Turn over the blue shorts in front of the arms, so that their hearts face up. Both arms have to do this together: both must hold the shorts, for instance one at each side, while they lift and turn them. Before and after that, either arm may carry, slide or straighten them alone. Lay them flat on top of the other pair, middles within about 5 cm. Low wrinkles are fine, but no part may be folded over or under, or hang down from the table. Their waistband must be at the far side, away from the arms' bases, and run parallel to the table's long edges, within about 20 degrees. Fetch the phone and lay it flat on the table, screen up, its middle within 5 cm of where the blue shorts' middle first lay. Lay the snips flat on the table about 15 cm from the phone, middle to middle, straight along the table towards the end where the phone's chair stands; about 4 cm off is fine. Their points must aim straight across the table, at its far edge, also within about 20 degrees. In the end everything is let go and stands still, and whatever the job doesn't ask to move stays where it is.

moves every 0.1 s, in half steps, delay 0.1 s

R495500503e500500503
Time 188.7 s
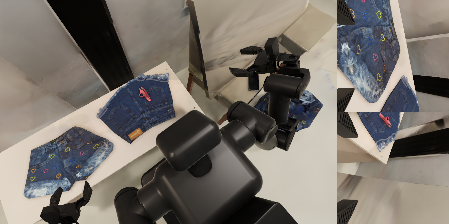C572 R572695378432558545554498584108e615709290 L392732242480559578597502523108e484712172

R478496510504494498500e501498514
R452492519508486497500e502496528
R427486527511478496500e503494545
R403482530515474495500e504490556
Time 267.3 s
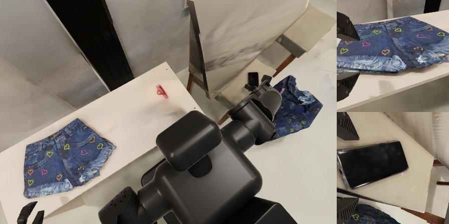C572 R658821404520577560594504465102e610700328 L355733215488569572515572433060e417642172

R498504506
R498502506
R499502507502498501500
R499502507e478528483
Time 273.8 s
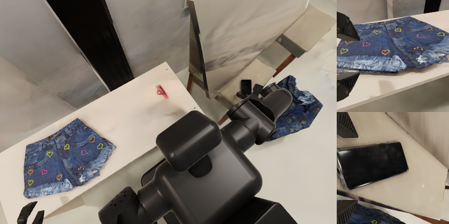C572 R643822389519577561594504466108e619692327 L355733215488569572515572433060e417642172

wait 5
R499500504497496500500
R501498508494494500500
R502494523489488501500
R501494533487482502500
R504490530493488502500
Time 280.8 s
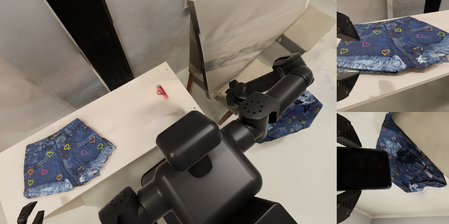C572 R637779348576565498564424510081e623661341 L355733215488569572515572433060e417642172

hold
hold
hold
R472500508498498506490e497500503
R393496523493494523490e493496508
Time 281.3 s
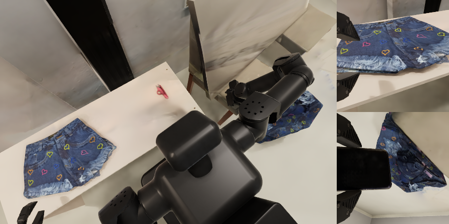C572 R636778348576565498565424511081e622660341 L355733215488569572515572433060e417642172

R293478546489486546490e488490514
R214440565489472565490e484482518
R181386566493458573490e484476518
R306414544500472545490e491484511
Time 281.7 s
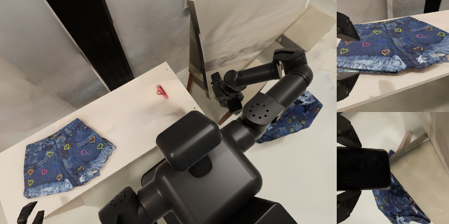C572 R593770355550586499583452528081e620658344 L355733215488569572515572433060e417642172

R325388531505464544490e493480508
R303340501501442551490e493474508
R298308505511434554490e492470509
R365342494516444540490e496474505
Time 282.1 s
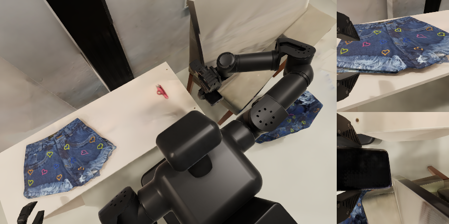C572 R553743358516598510581481556081e619654346 L355733215488569572515572433060e417642172

R427402493513464522490e499484502
R471458496505486510490e499494502
R492490501
hold
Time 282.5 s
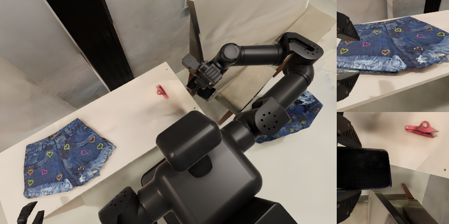C572 R540726357499598518569488571081e618651346 L355733215488569572515572433060e417642172

hold
hold
R494502500e496498505
R482506506500502500490e481496516
R463514513501506498490e463492531
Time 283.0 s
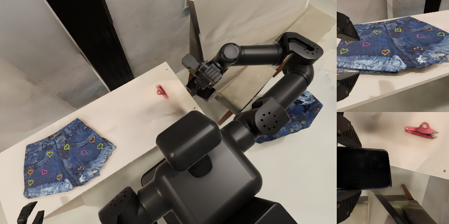C572 R539726357499598517569488571081e617650347 L355733215488569572515572433060e417642172

R443522520503508500490e441490544
R426530521503510500490e424490551
R412538519506510500490e406492554
R396546513506510502490e389498552
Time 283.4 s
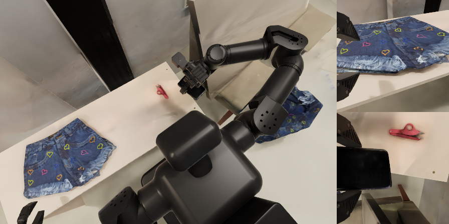C572 R525731361500598520574487565081e604649355 L355733215488569572515572433060e417642172

R384552506506510505490e376502546
R372554501508508507490e365510537
R367556488509506508490e357516525
R363556474509506511490e358522512
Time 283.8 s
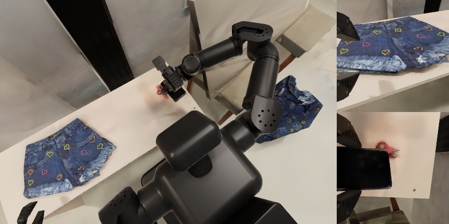C572 R496742363496596527581488558081e576650364 L355733215488569572515572433060e417642172

R364552462509504513490e362526497
R369546453510502516490e373528485
R380538446508502518490e386528476
R394530445505500515490e403526472
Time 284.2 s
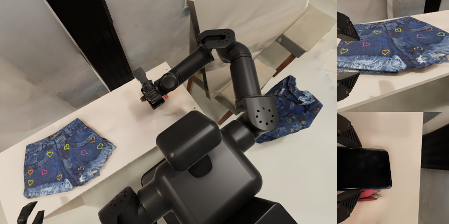C572 R472750356487594533584493554081e553654363 L355733215488569572515572433060e417642172

R414522450504498514490e423522473
R436514461504500511490e444518476
R464510474502500507490e466512484
R485504490e487504494
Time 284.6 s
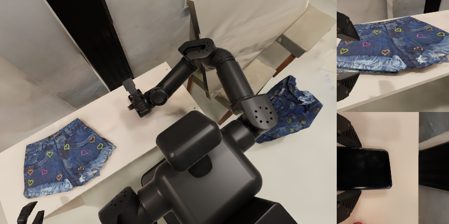C572 R456754346478591535584500554081e538658358 L355733215488569572515572433060e417642172

hold
hold
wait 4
R500510500
R500522500
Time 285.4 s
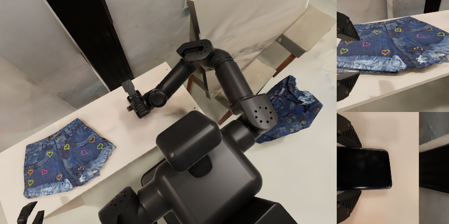C572 R455754346477591535584500554081e537659358 L355733215488569572515572433060e417642172

R501530498
R501530498
R500528500
R503522500
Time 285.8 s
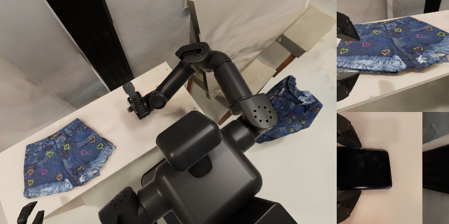C572 R455759346477591535584500554081e536661357 L355733215488569572515572433060e417642172

R503516500
R500510500
R500506500
R501504498500500500519
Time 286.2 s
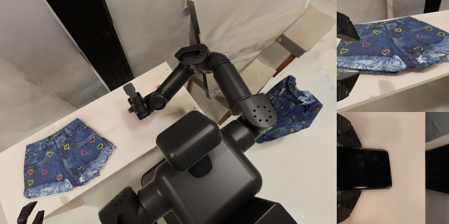C572 R455762346477591536584500554081e536663356 L355733215488569572515572433060e417642172

R501502498500500500519
R503502497500500500516
R503502497498500499508
R503504497
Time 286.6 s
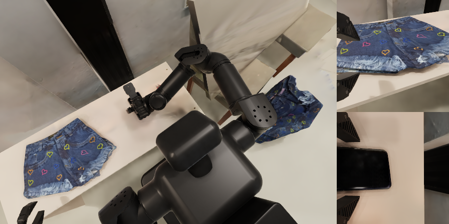C572 R455762347477590536584500554098e536663356 L355733215488569572515572433060e417642172

Re504510501
Re504510501
hold
R503488500
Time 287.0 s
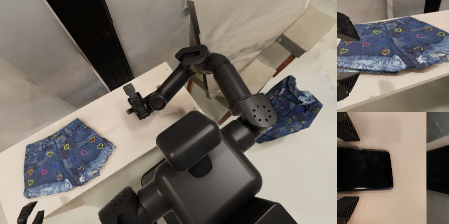C572 R455762346477591535584500554099e536664356 L355733215488569572515572433060e417642172

R504476498
R500472497
R500470497502500501508
R501468496502500501508
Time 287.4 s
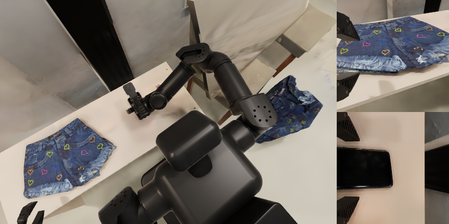C572 R456759345478591535584500554100e537662357 L355733215488569572515572433060e417642172

R501468496500500500507
R500466497
R500466497
R500474497
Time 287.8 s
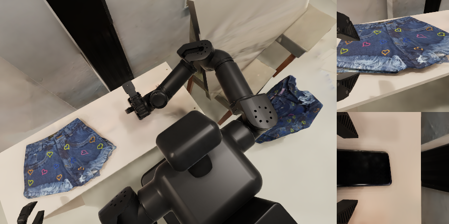C572 R456753344478591535584500554107e538660358 L355733215488569572515572433060e417642172

R500476497
R501472496
R500470497
R498482499e499480502
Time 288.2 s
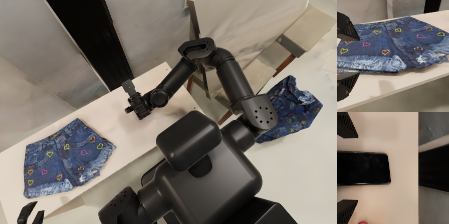C572 R457748344478591535584500554107e538657359 L355733215488569572515572433060e417642172

R499492502e497486500
hold
hold
hold
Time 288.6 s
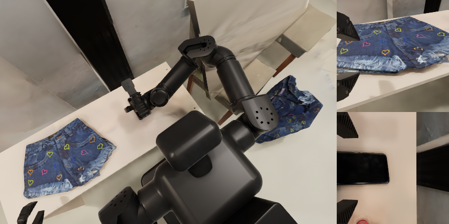C572 R457747344478591536584500554107e538655359 L355733215488569572515572433060e417642172

hold
hold
hold
hold
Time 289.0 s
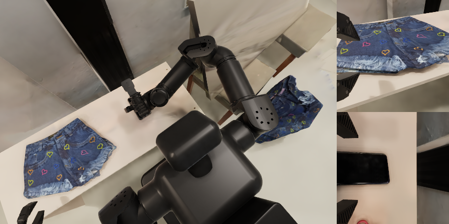C572 R457747344478591535584500554107e538655359 L355733215488569572515572433060e417642172

hold
hold
hold
hold
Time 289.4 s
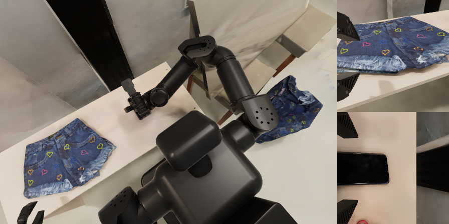C572 R457747344478591536584500554107e538655359 L355733215488569572515572433060e417642172

hold
hold
hold
hold
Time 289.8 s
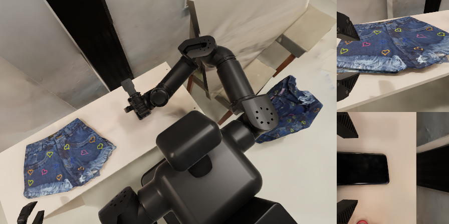C572 R457746344478591536584500554107e538655359 L355733215488569572515572433060e417642172

done
